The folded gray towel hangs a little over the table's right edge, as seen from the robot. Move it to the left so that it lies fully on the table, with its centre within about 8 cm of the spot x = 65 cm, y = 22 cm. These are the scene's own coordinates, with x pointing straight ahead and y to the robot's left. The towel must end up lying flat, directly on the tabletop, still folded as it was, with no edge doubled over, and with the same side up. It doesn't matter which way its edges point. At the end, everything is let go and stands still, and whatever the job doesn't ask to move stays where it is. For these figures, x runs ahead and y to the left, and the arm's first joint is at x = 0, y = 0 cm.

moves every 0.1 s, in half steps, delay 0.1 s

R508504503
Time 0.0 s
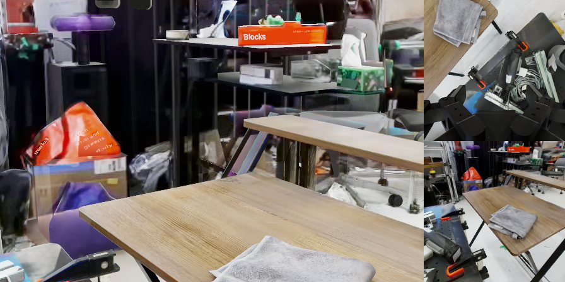C513 R477501392498600500479500402085

R531518510500496500500
R563538521500492500500
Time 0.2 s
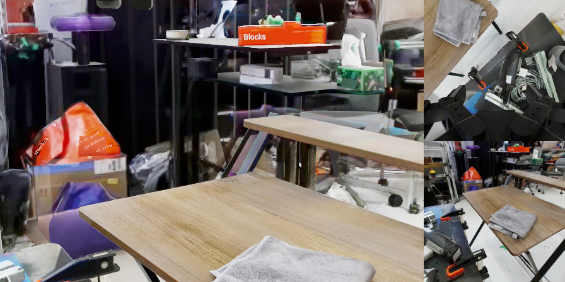C513 R478502392498600500479500402085

R592562533500488500500
R611586545500486500500
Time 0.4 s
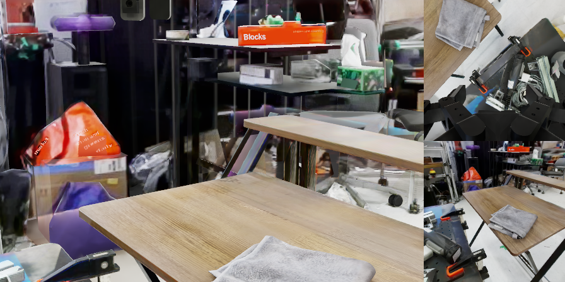C513 R484506394499600500482500402085

R622612555500482500500
R623636566500480500500
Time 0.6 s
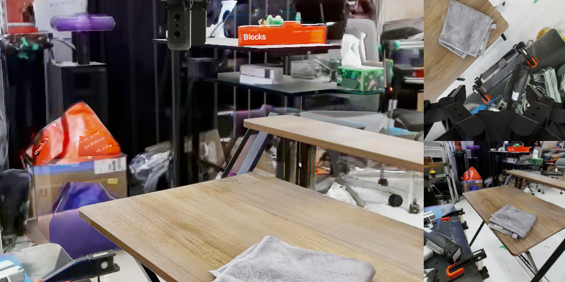C513 R495514398499600500486500401085

R617656573500480500500
R602670578500480500500
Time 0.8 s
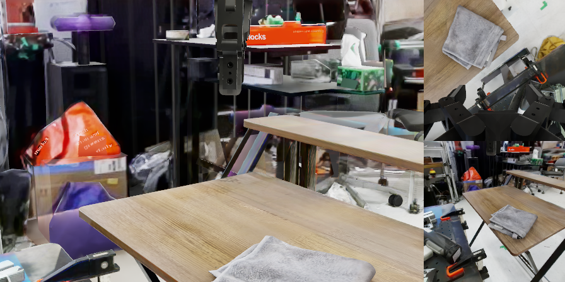C513 R506526404499600500492500400085

R584678577500480500500
R563678571498480500500
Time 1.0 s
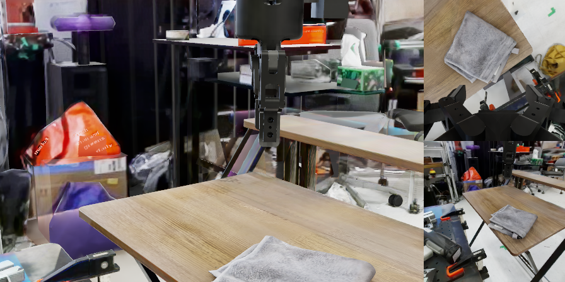C513 R516542411500600501498501400085

R543668563498482500500
R526644552500486500500
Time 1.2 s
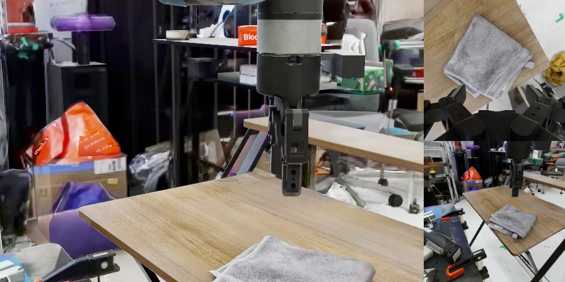C513 R522558418500600500504500400085

R513612539500488500500
R504572524500492500500
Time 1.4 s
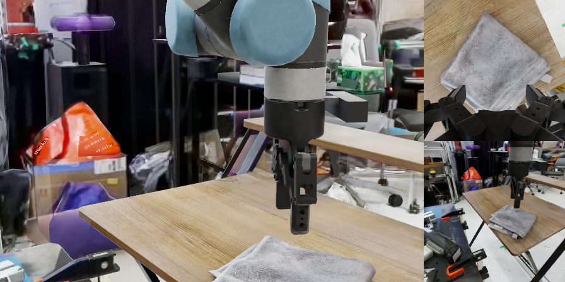C513 R524570422500600500509500400085

R499534512
R498510504
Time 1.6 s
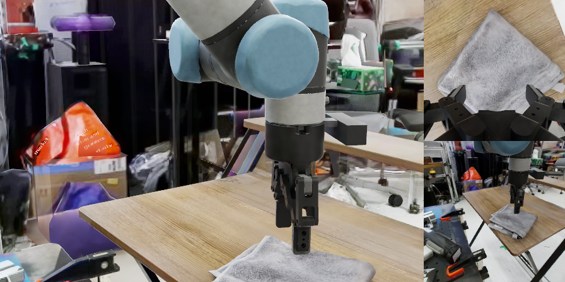C513 R525576424500600500511500401085

R496502502
R496502502
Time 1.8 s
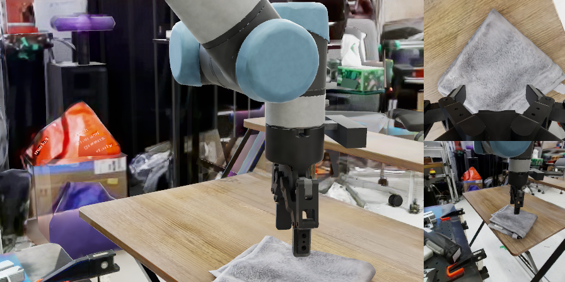C513 R525577424501600500511500401085

R496502500
hold
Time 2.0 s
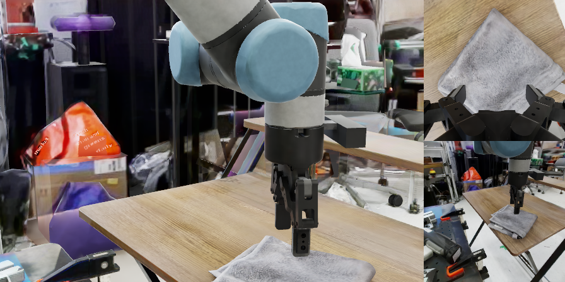C513 R524577424500600500511500401085

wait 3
R500514498
R500524496
R500534494
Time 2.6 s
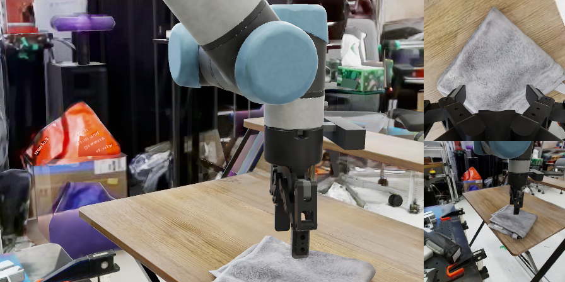C513 R524578424500600500512500401085

R501532492
R501534490
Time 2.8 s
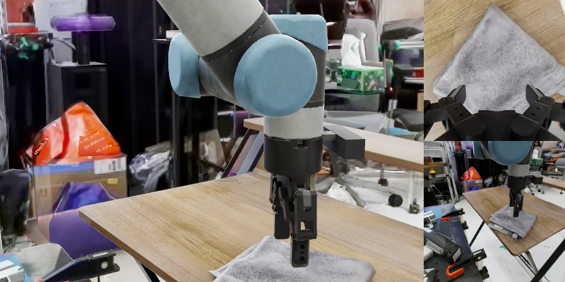C513 R524581424500600500512500401085

R501526492
R500528494
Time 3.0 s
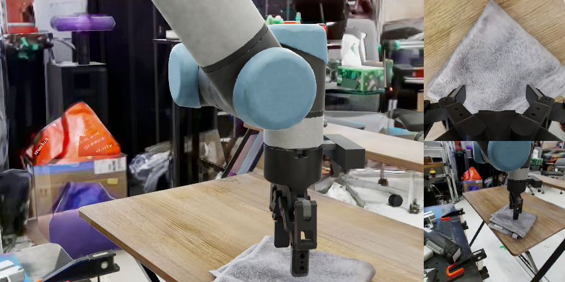C513 R524584423500600500512500401085

R500528496
R500530500
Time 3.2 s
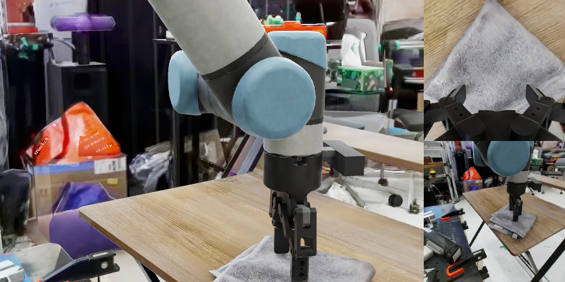C513 R524586423500600500512500401085

R502526502
R501516514
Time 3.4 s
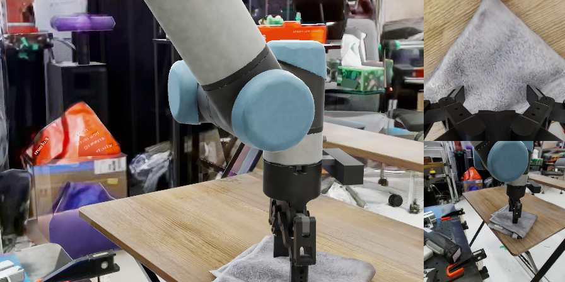C513 R524589423500600500512500401085

R498508524
R495502534
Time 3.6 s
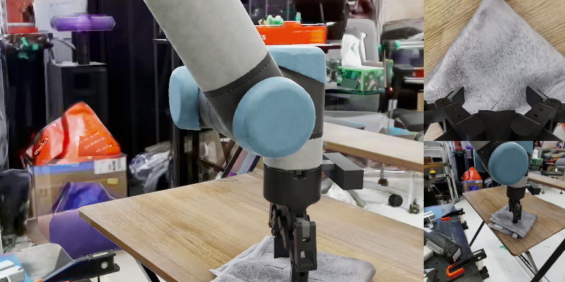C513 R524590425500600500512500401085

R495502534
R497502534
